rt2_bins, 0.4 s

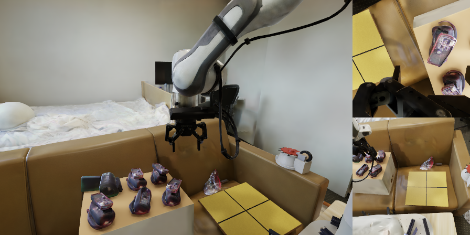R 465 127 482, -4 0 -100, 47 88 -2, 85. Camera 1 467 776, 81 -52 -28, -54 -84 0

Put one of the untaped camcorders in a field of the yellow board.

0 132 146 99 130 131 112 0
